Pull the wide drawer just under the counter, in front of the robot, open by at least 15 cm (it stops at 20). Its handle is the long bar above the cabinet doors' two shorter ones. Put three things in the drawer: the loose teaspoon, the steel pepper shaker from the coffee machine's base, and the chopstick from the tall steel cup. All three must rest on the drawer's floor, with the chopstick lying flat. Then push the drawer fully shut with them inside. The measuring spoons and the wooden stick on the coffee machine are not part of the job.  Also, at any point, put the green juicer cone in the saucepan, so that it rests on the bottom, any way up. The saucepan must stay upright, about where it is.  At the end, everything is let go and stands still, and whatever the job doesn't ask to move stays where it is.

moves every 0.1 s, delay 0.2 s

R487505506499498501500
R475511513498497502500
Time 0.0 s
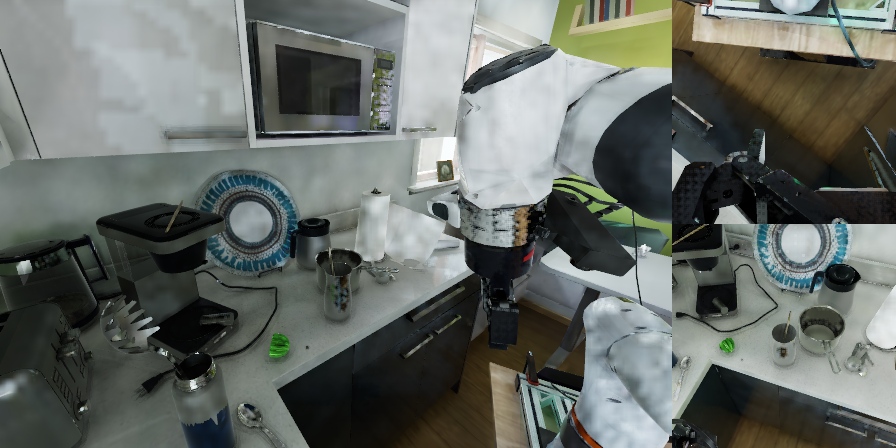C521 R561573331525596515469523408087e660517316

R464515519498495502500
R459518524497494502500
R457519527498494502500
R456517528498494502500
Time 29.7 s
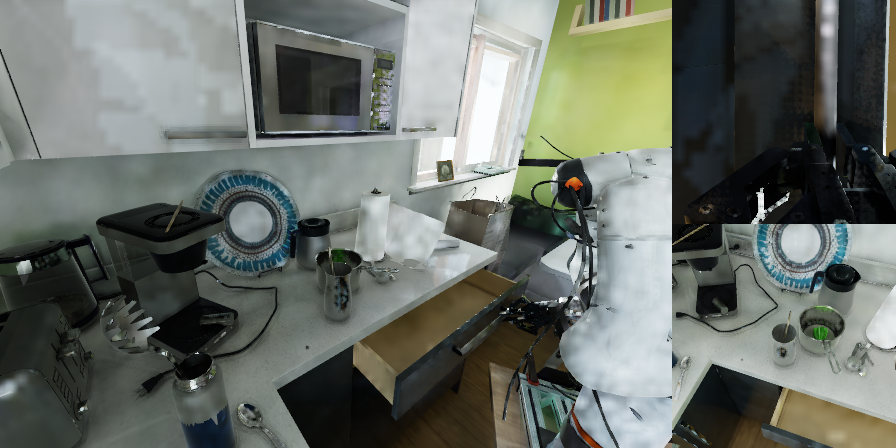C521 R647661443427550547469415542016e642526381

R513499481
R514499480
R513499482
R513499481
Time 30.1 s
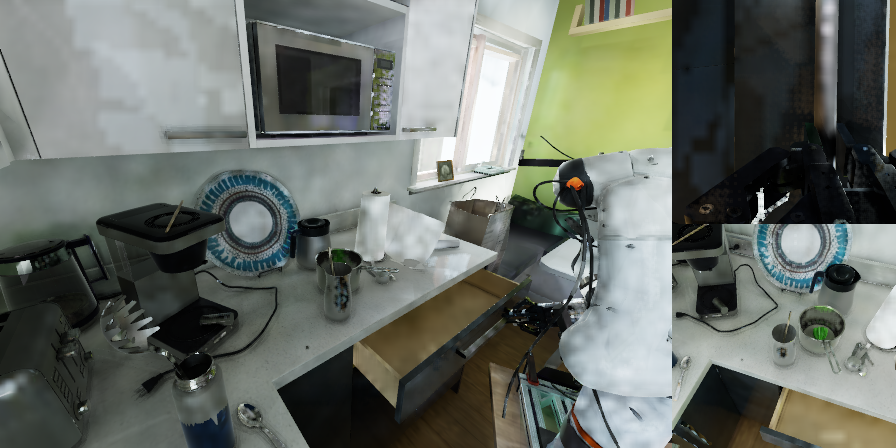C521 R648661441427550547469415542016e642525381

R514499480
R514499480
R515499479
R513499481
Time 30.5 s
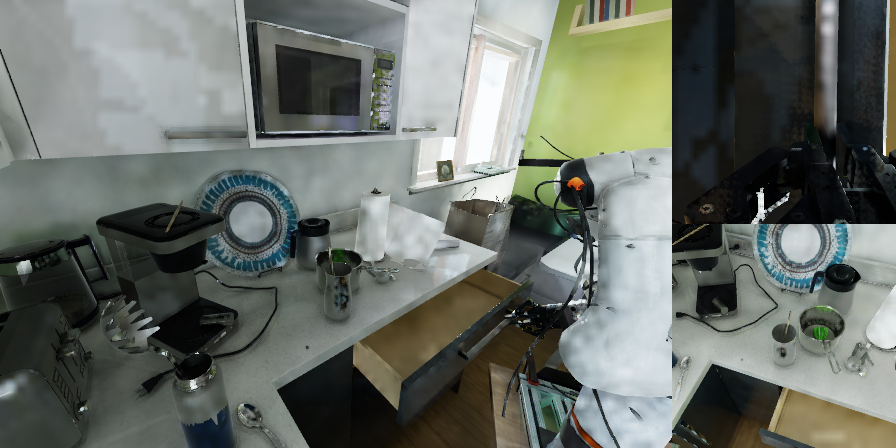C521 R650661440427550547469415542016e643525381

R512499482
R512499482
R512499482
R512499482
R512499482
R512499482
R512499482
R506500491
R501500500
R501500500499501499517
R501500500499501499517
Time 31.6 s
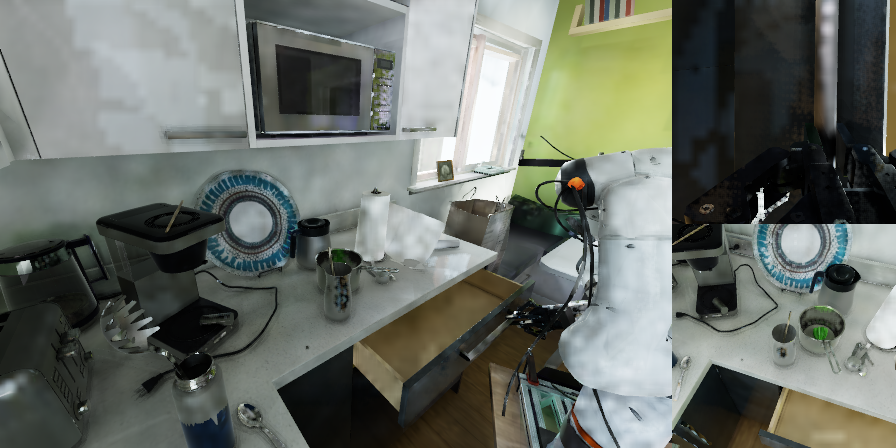C521 R650661439427550547469415542016e643525381

R501500500499501499517
R499498500500500500510
R498497499
R497496499
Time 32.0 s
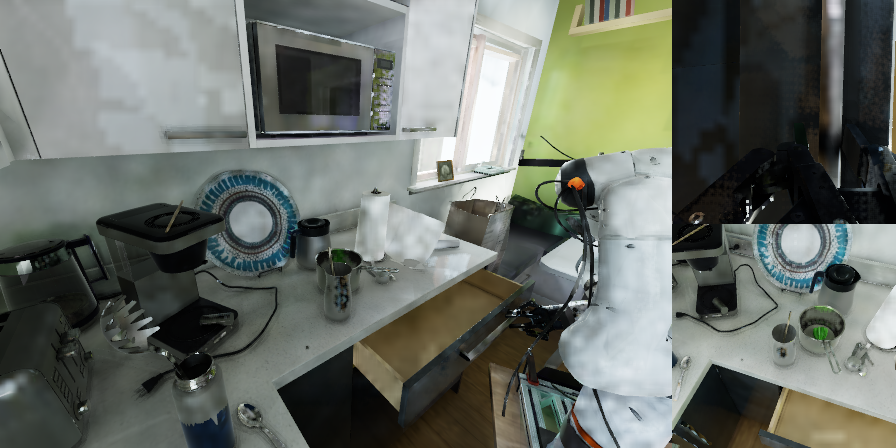C521 R651662439428551547468415542034e643525381

R498496499
R498496499
R498496499
R499496499
R499496499
R510484488498500501500
R521473476496500500500
R505463470489498499500
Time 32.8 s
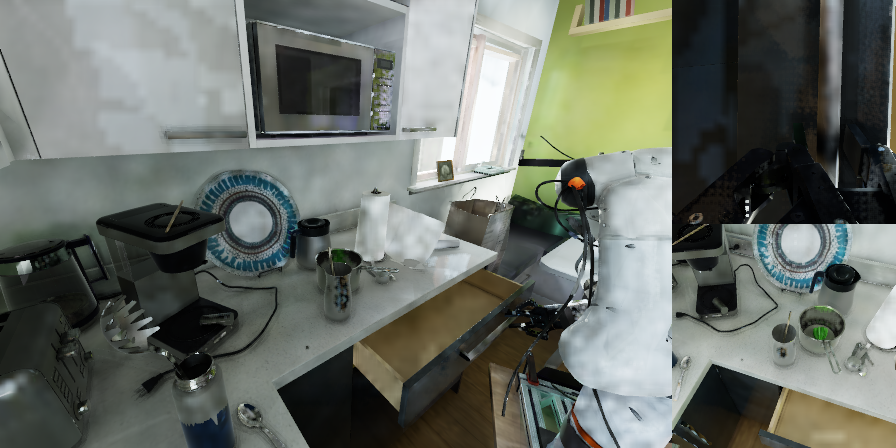C521 R650662439428551547468415542034e643524378

R484457470483498497500
R463460477481497496500
R449465483482497496500
R448471486483497497500
